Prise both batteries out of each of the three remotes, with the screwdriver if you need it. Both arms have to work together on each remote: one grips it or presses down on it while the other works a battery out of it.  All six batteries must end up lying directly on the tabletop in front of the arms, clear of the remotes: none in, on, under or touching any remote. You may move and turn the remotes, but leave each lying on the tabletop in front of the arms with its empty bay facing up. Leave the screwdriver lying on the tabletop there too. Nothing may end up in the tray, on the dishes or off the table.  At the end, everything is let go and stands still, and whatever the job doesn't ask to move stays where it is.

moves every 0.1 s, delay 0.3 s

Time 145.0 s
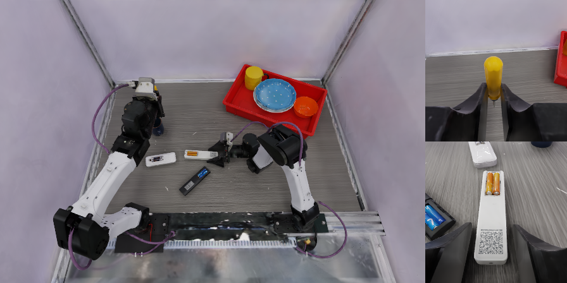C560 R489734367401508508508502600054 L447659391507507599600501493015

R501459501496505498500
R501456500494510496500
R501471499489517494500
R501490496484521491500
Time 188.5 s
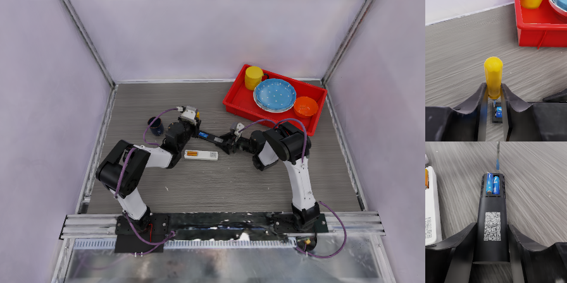C560 R501735387409508542542500591039 L480710400540515590591500459015

R509547482480500490490 L498521494494501502490
R509547482480500490490 L498528490491501504490
R509547482480500490490 L498533488489502504490
R509546482480500490490 L499533486489502504490
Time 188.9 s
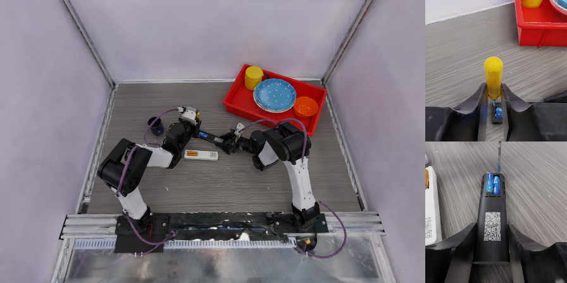C560 R501735387409508542542500591039 L481711400540515590591500459015

R509546482480500490490 L500534486488503504490
R509547482480500490490 L501533485488503503490
R509546482480500490490 L500533485488503503490
R509546482480500490490 L501533485488503503490
R509547482480500490490 L502533485488504503490
R509547482480500490490 L503533484488504502490
R509547482480500490490 L505533484488505502490
R509546482480500490490 L506533483487505501490
R509547482480500490490 L507533482487506501490
R509547482480500490490 L508533482487506501490
R509546482480500490490 L509533481487507501490
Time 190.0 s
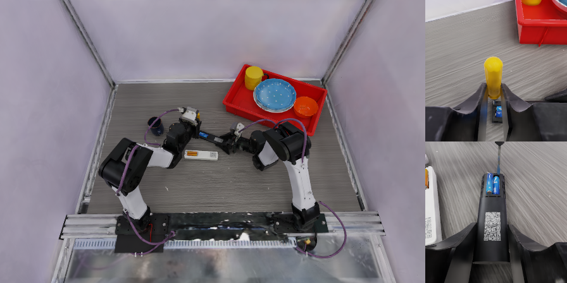C560 R501735387409508542542500591039 L481712400540515590591500459015

R509546482480500490490 L509533480487507501490
R509547482480500490490 L510534480486507500490
R509546482480500490490 L506541480485505502490
R509546482480500490490 L502546479485504504490
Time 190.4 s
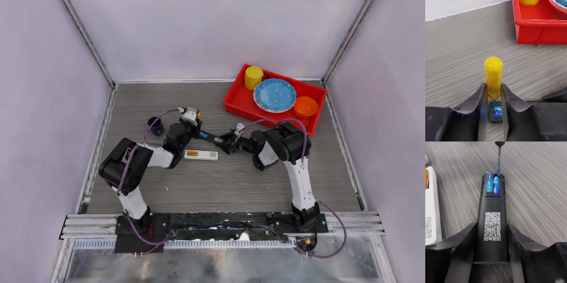C560 R501735387409508542542500591039 L481712400542515590591500458015

R509547482480500490490 L499551479485503505490
R509546482480500490490 L497554478484502506490
R509547482480500490490 L497554478483502506490
R509547482480500490490 L493555478482501508490
